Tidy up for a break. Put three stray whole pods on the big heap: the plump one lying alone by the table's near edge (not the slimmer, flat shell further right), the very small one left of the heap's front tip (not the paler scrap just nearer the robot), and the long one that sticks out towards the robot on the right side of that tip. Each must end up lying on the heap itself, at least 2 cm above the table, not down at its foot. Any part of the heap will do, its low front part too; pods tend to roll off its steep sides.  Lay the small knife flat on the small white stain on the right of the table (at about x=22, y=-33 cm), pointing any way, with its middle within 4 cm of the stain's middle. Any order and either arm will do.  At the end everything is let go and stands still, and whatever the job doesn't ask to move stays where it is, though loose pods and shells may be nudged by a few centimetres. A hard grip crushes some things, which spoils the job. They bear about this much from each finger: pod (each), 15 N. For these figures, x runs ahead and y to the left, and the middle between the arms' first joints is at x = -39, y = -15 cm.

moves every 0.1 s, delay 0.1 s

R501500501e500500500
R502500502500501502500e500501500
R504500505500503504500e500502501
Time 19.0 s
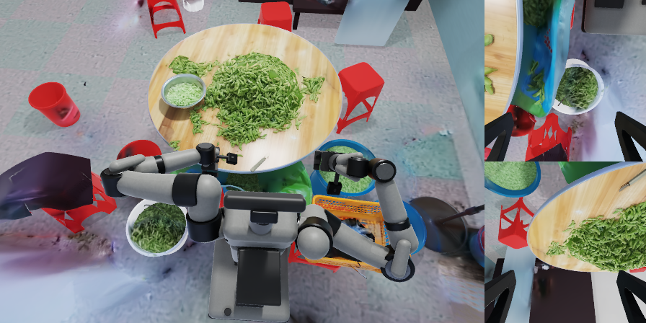C563 R578716369503582557400500506089e614708279 L467761378498600500502500400089e413673325

R507500508500505505500e500503502
R512499511500507506500e500505502
R515498514500509508500e500506503
R517499516501510509500e499507503
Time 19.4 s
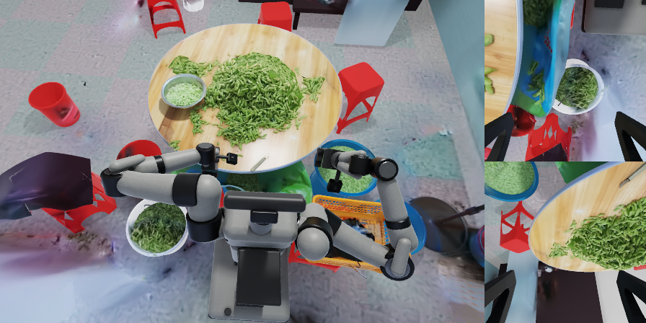C563 R580716372501583556401493512089e614710280 L467761378498600500502500400089e413673325

R519500517501511510500e499508503
R520502518500512511500e499509505
R520502520500513513500e499509507
R521504522500513513500e499510508
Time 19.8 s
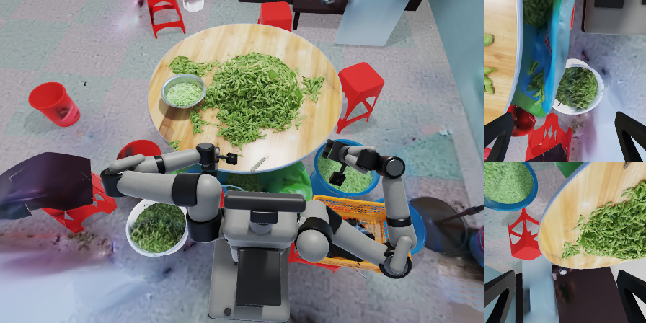C563 R587717378499583555406481527089e614713281 L467761378498600500502500400089e413673325

R522507523499514514500e499511509
R521509524498514515500e498512510
R520512525498514516500e498512511
R520515526498515516500e497513512
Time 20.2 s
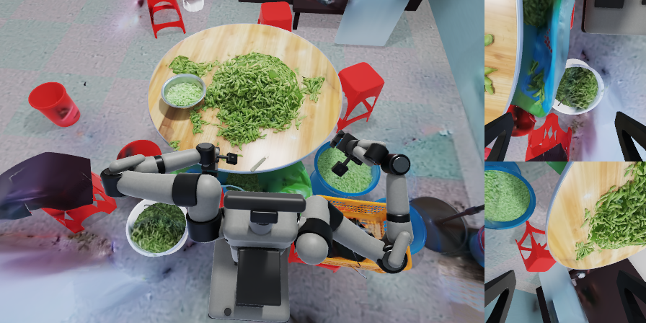C563 R595722387492584553418464544089e614717285 L467761378498600500502500400089e413673325

R516519526497514516500e496513514
R511522527496513516500e496513516
R507524529495513516500e495513518
R502526529495512516500e494513520
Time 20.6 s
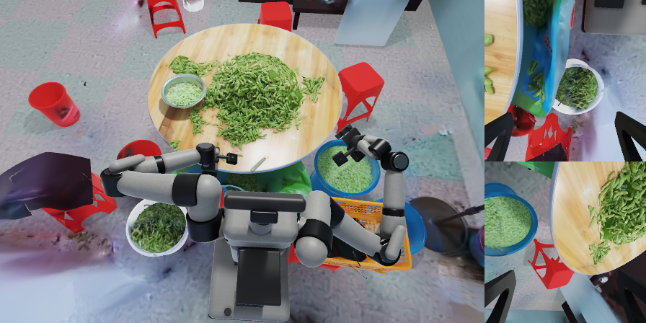C563 R600731396483585550437452561089e613722291 L467761378498600500502500400089e413673325

R496529529494511515500e493512521
R489531529493510514500e492511523
R482533529492509513500e491510524
R475532529492507511500e490509526
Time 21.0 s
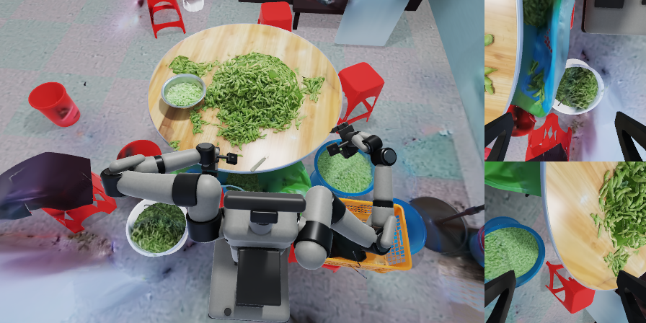C563 R597745407472586543457449574089e610726300 L467761378498600500502500400089e413673325

R468532527491506510500e489507527
R461531525491505508500e488506528
R456530522491503506500e487504528
R451529519491501505500e486502529
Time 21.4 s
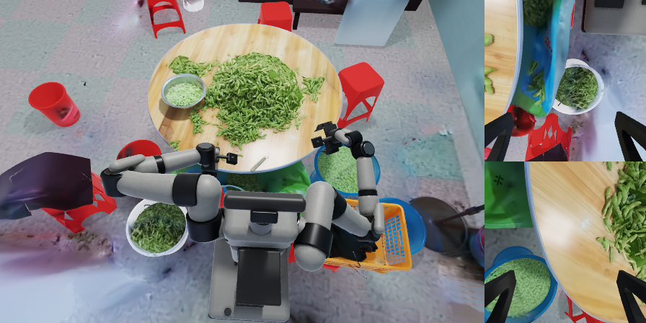C563 R583760416464588532468456584089e606729310 L467761378498600500502500400089e413673325

R448527516491500503500e486500529
R445525512492499500500e485498529
R443523508493497498500e484496528
R444521504494496496500e484495528
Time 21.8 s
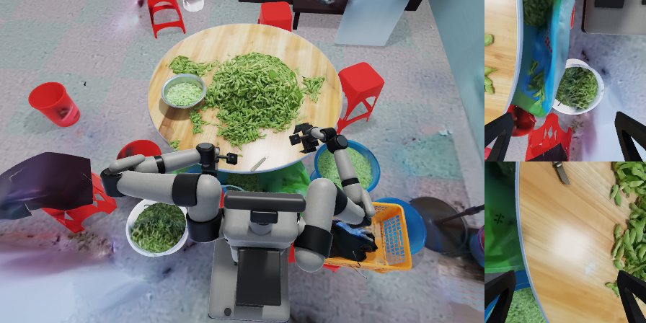C563 R561772420461590517468469589089e601729322 L467761378498600500502500400089e413673325

R447520500495496494500e484493527
R449518496496495492500e484492525
R453517493498494490500e483490524
R458515492499494489500e483489523
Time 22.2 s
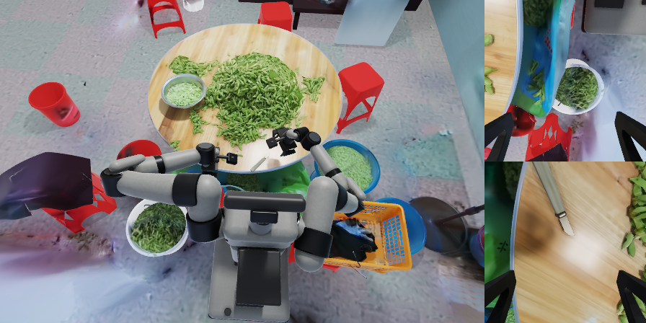C563 R539782418469595505458481589089e595726332 L467761378498600500502500400089e413673325

R463513491501494489500e484488521
R469513491503493488500e484488520
R475512490504493487500e485487518
R480511491505493487500e485487517
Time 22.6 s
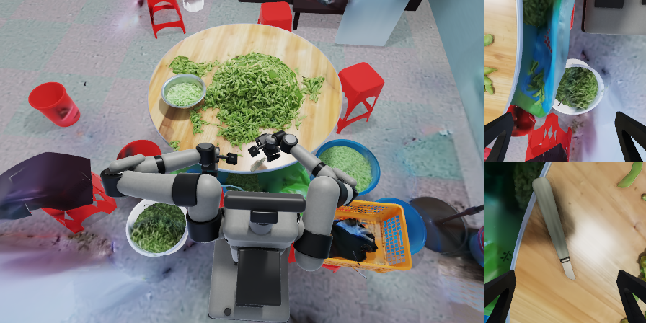C563 R524788412485599502447490584089e589722340 L467761378498600500502500400089e413673325

R484509493506493487500e486487515
R488508494507493488500e486487514
R492507495507493488500e488487512
R496506497508494489500e489488511
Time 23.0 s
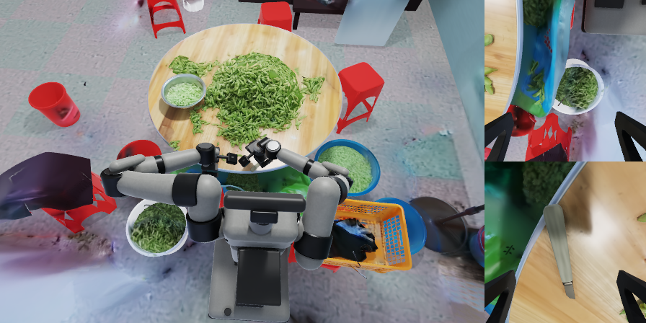C563 R518793407502600506437497578089e584717346 L467761378498600500502500400089e413673325

R499504499508494490500e490489509
R499503500508494491500e491490508
R501502502508495491500e491491507
R501502503507495493500e492492506
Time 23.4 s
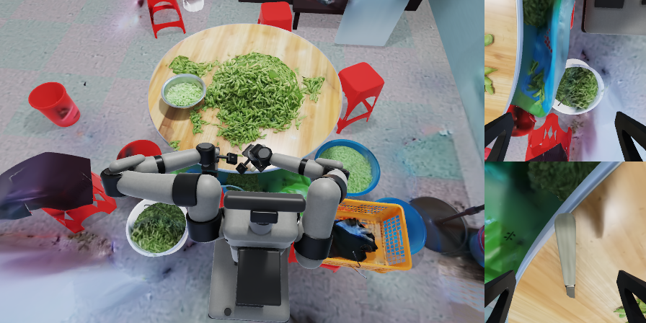C563 R518795405516598515431500572089e580713349 L467761378498600500502500400089e413673325

R501501503506495494500e494493505
R502501504506497495500e495494504
R501500503505498497500e496496503
R501500503503498498500e498497501
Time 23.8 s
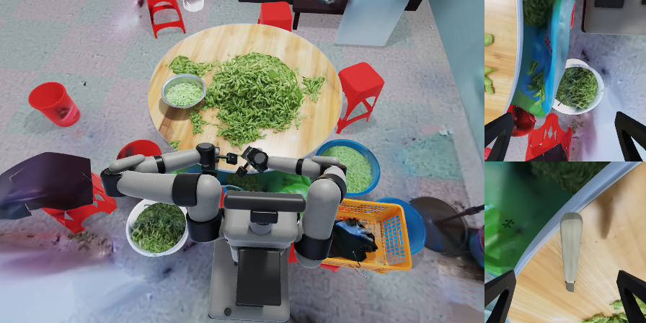C563 R518795404523595522428502569089e578710351 L467761378498600500502500400089e413673325

R501500504e499499501
R500500503
R500501502
R500501502
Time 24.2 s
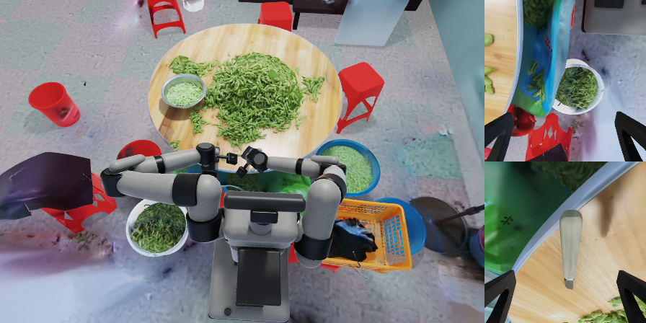C563 R518795405524594523427502569089e578710351 L467761378498600500502500400089e413673325

hold
hold
hold
hold
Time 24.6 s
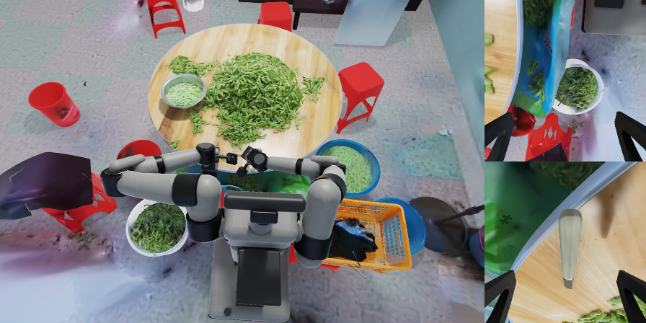C563 R518795405524594524427501568089e578710352 L467761378498600500502500400089e413673325

hold
R499502499500500500460
R498503498500500500460
R497504497500499500465
R497505497500499501486
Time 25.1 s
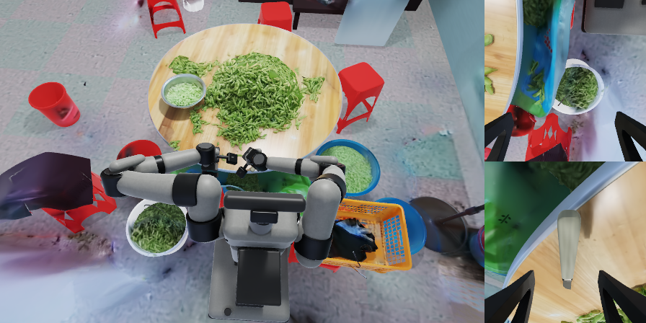C563 R518796405524594525426501568049e577710352 L467761378498600500502500400089e413673325

R498506496
R498506495
R498506496
R497505496
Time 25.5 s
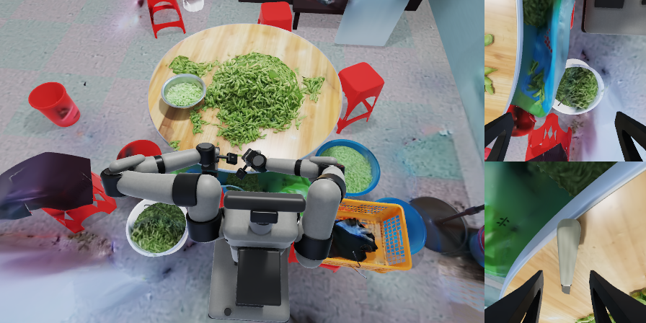C563 R517797405524594525426501567040e577711351 L467761378498600500502500400089e413673325

R497505496
R497506496
R498506497
R500507498
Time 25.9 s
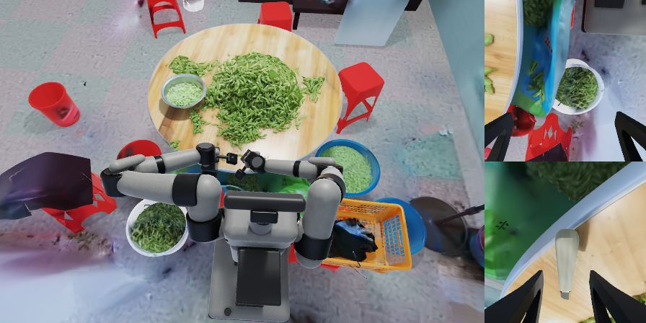C563 R516799404523594525426501567040e576712351 L467761378498600500502500400089e413673325

R500507498
R500507498
R499506498
R499506498
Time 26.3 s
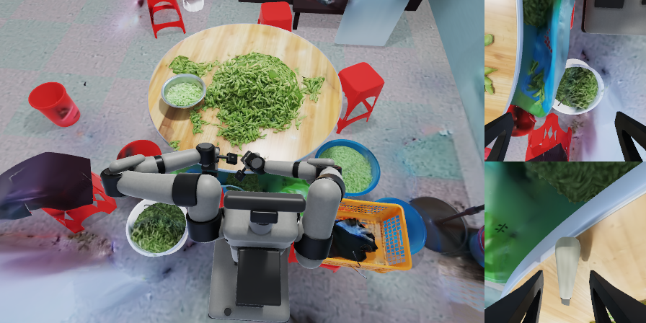C563 R516801404524594525426501567040e575713351 L467761378498600500502500400089e413673325

R499506498
R499507498
R499507498
R500506499
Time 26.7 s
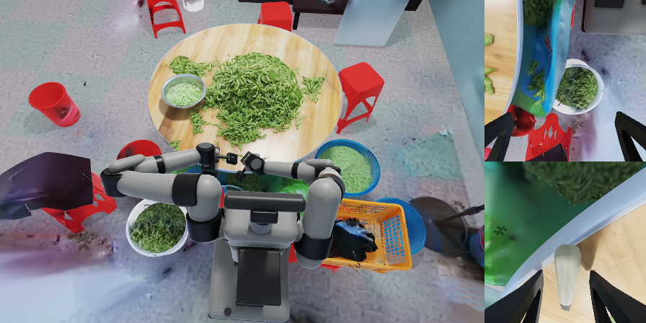C563 R516803404524594525426501568040e574714351 L467761378498600500502500400089e413673325

R499506499
R499506499
R500500500
R500500500
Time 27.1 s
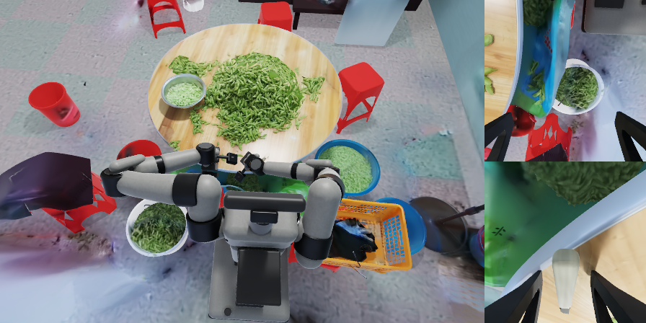C563 R516804404524594525426500568042e574715351 L467761378498600500502500400089e413673325

hold
hold
R500501499500500500460
R500501499500500500460
R500501499500500500472
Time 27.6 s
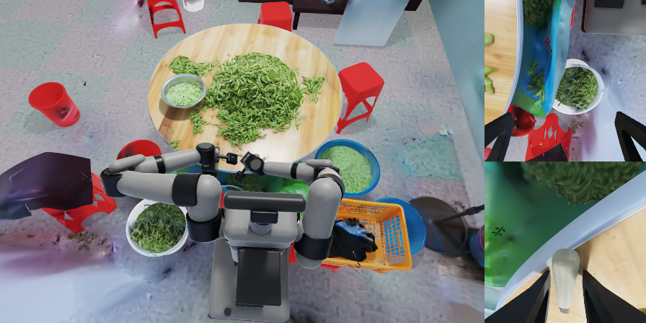C563 R516804404524594525426500567023e574714351 L467761378498600500502500400089e413673325

R500501499500500500483
R500501499500500500483
R500500499500500500483
R500493499
R499484499
R506474500
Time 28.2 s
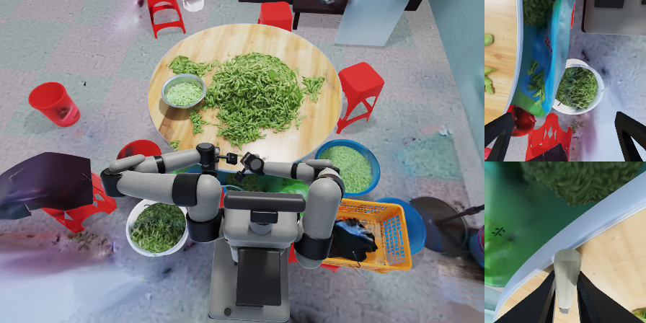C563 R515803404523594526426500567018e575714351 L467761378498600500502500400089e413673325

R514469501
R515481501
R509494500
R503500497
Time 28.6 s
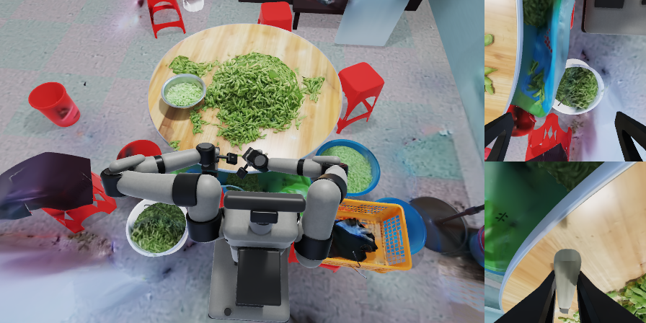C563 R518794405522594527425498566018e579709351 L467761378498600500502500400089e413673325

R502500497
R502501497
R502500497
R501500498
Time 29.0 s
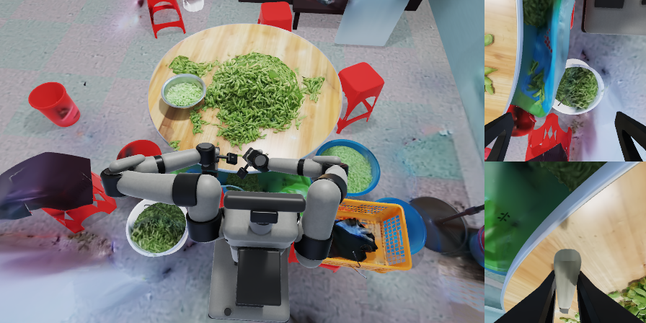C563 R518794404523594527425499567018e579708351 L467761378498600500502500400089e413673325

hold
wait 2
R510498502
R519496505501501500490
R529494515503502500490
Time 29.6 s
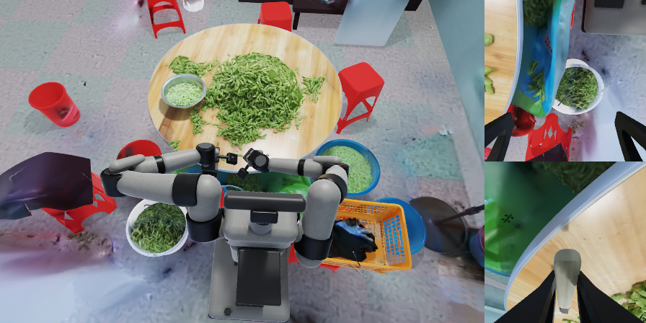C563 R520794403524594525426501567018e580708351 L467761378498600500502500400089e413673325

R532494521503501500490
R520494517 Le504491502
R519495521503501501490 Le505489502
R521497524 L501498503
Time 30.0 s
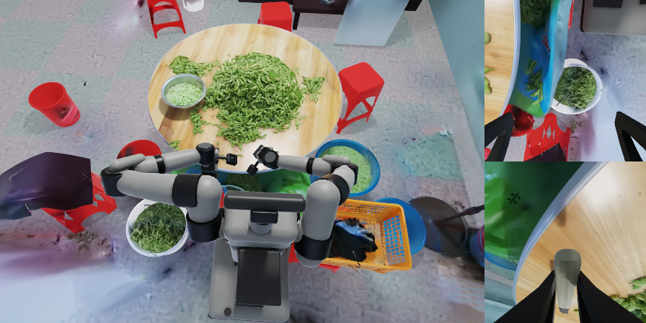C563 R531793408525593527427500569018e586704349 L466761377498600499502499400089e414672325

R525497526 L501499503
R529499528502502500490
R526500530
R522499528503501500490
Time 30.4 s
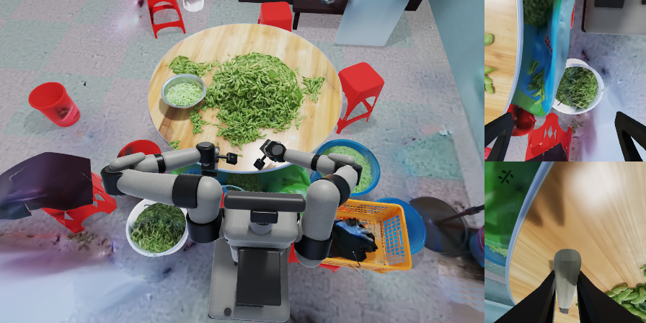C563 R540793417525593527428499569018e588703349 L466761378498600500502500400089e414671326

R523502527 Le505490502
R522503529 Le505490503
R522502530503501501490 L500497503
R517505528503500501490 L500498503
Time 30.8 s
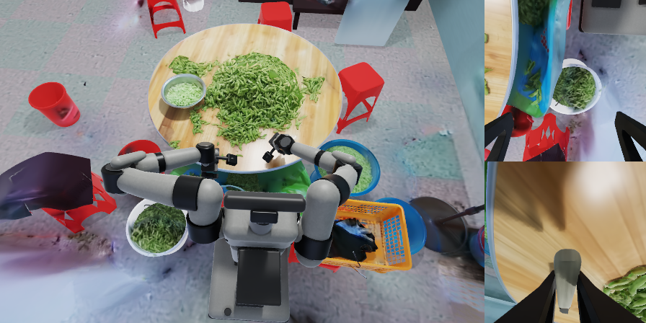C563 R551794427526592529429498571018e587703350 L466761377498600499502499400089e415669326

R515509529502500501490
R513508523
R510510520503500501490
R508513521503499501490 Le504493502
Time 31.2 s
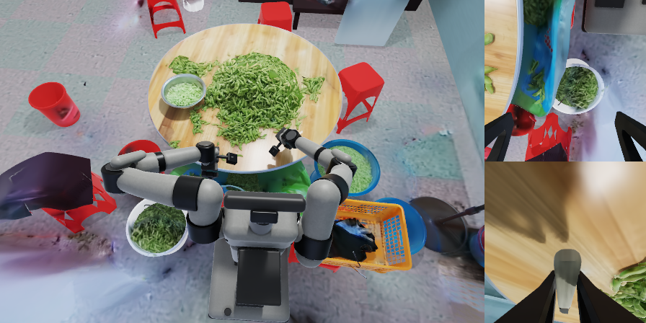C563 R559797437527592530431497572018e583705352 L466761378498600500502500400089e416668326

R507515517 L501505504500508501500e506493505
R504514512502500500490 L502507512502515503500
R497509507 L502513521503519504500
R495505504 L503519522501519504500
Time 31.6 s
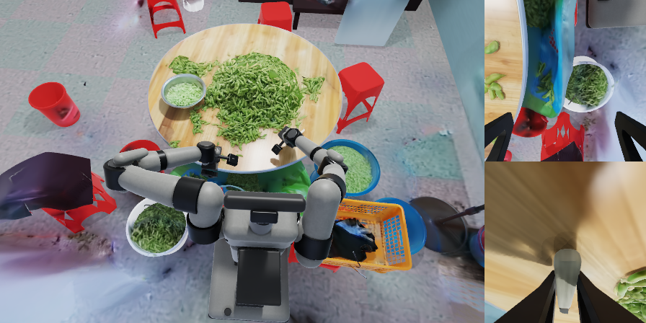C563 R563802442527591532431495573018e578708354 L467763381496600503488502401089e418667328

R498501503501499501519 L503521525501519504460
R500499503501499501519 L505522525501519504460
R500499503501499501517 L504523524501519504460
R499499503 L504522524501519504476
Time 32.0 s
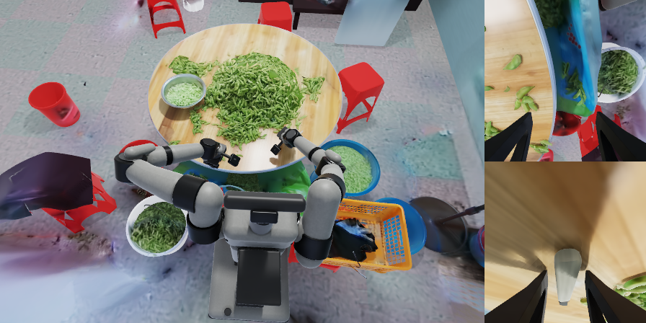C563 R562803442526591532431494572033e577708354 L469770393492599508462505408047e421671335

R500489501 L504521525501519504492
R502481497 L504521526501519504500
R504473488 L504520524501517503500
R509469482 L504518523502516503500
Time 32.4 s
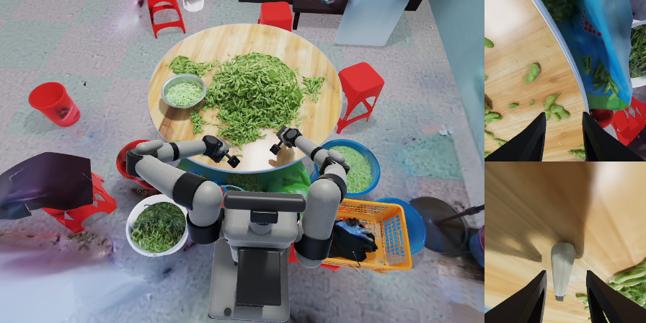C563 R560799441524591533430493571034e580706353 L470779403489599513439503421032e426677342

R511476483 L504514517502512502500
R513480479 L504515515501512502500
R511479473 L504517517501514502500
R508481474 L503516516502512502500
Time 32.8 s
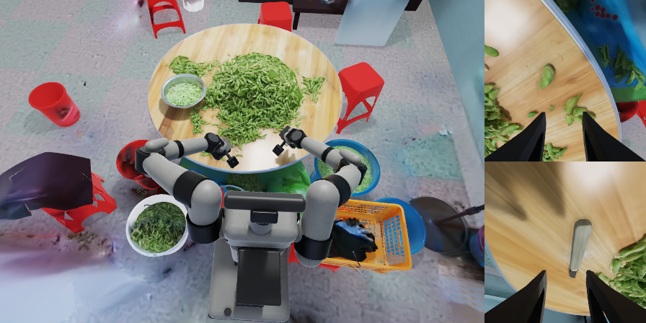C563 R562789433524591534430492571034e591699348 L471785410488598517425502434032e430681347

R511482476 L504518512502512502500
R510484475 L504519510501512502500
R508488474 L503518509501511501500
R507491483 L503512506501508501500
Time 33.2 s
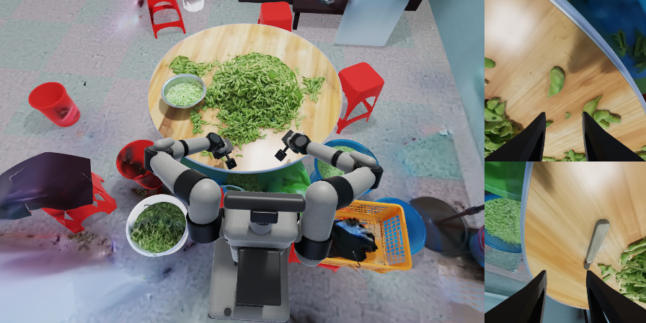C563 R564783423524591534429492570034e599692342 L471792415488597521415501448032e434686350

R506492486 L502509504501505501500
R504493487 L502508503501504500500
R503495486 L501508501500504500500
R504496489 L499507501
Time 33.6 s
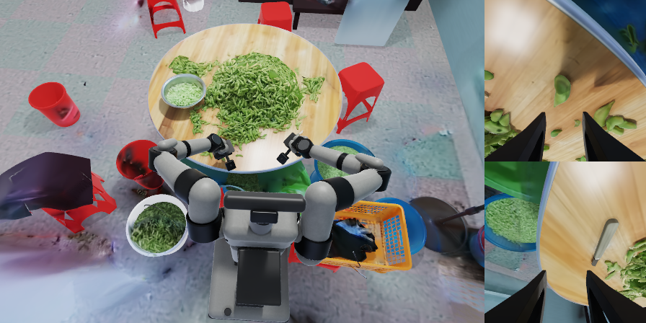C563 R565780418525591534429492571034e602689339 L472796416489597522411500454032e436689352

R504497491 L500505502501502500500
R502497492 L501504502
R501498492 L500503501500502500500
R501498493 L499504501
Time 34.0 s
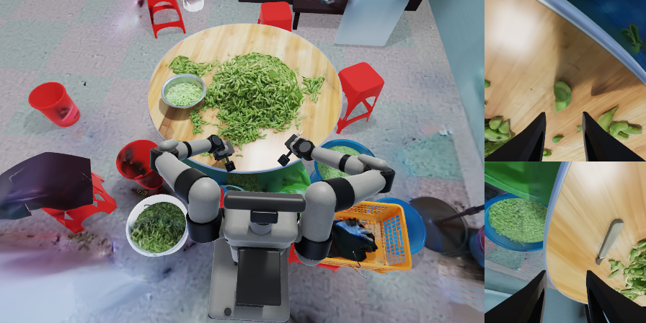C563 R566779415525591534430493571034e604687337 L472798416489597523410500456032e436690352

R502497493 L499503501500502501500
R502497493 L501503501
R501498495 L501502501
R501500497
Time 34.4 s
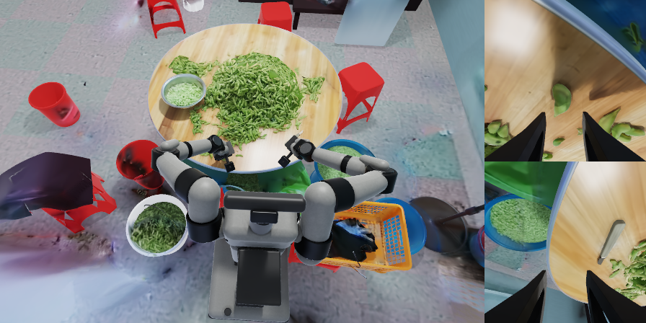C563 R566778413525591534430493571034e605686336 L472799416489597523409500458032e437691352

R500500497
R501500497
R500500498
hold
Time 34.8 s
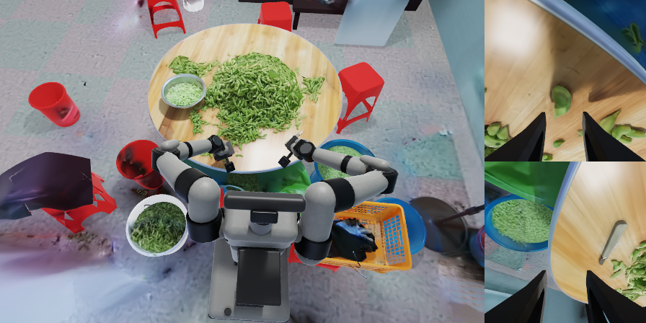C563 R567778413525591534430493571034e605686336 L472800416489597523409499458032e437691352

hold
hold
L501502500
L501504499
L502505499501499500500
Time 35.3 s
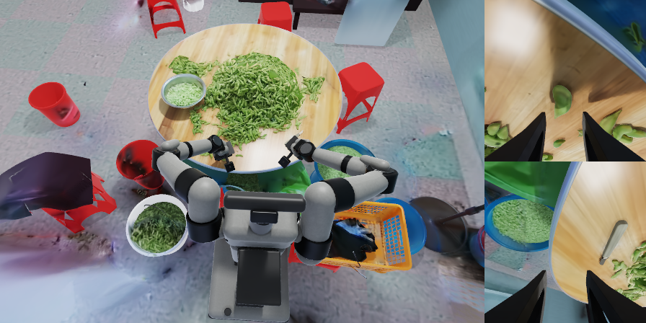C563 R567778413525591533430493571034e605686336 L472800417489597523409500458032e438692353

L502506498500498500500
L501506498
L501506499
L499506499
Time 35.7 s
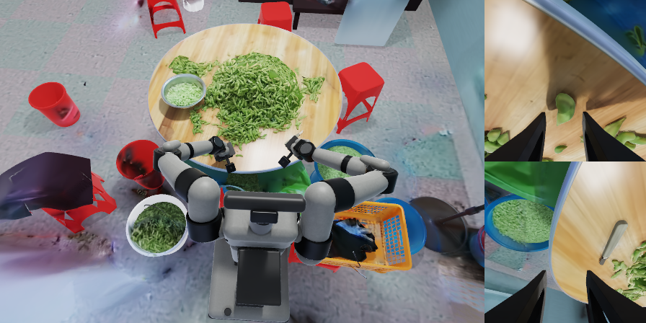C563 R567778413525591533430493571034e605685336 L473802416489597523410500457032e438693353

L500506499
L500506500
L500506500
L500507500
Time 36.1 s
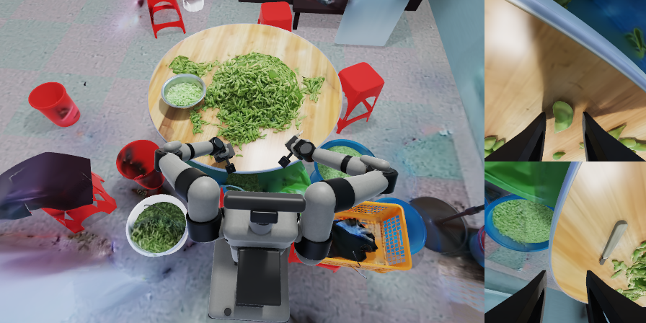C563 R567778413525591533430493571034e605685336 L473803416488597523410499457032e439694353

L500500500
L500500500
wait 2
L500502499
L500503499
L500502500500500500479
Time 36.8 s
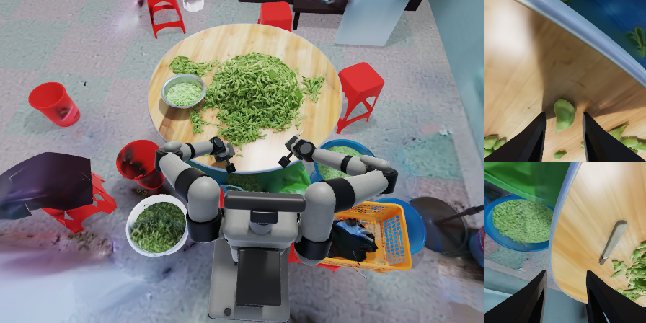C563 R567778413525591533430493571034e605685336 L473803417488597523410499457032e439694353

L500502499500500500479
L500500499500500500489
hold
hold
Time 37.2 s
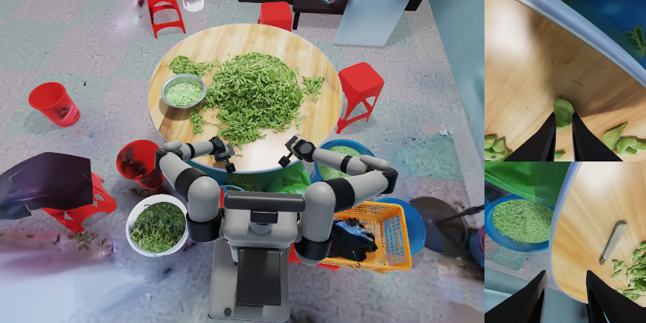C563 R567778413525591533430493571034e605685336 L473803417488597523410499457013e439694353

hold
L499491500
L500482500
L499468505
L496457513
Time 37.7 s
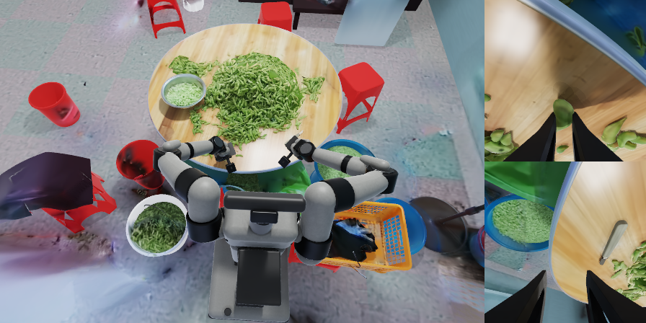C563 R567778413525591533430493571034e605685336 L474800416489597523409500458013e438692353

L496470510
L499487505
L500500497
L500502495
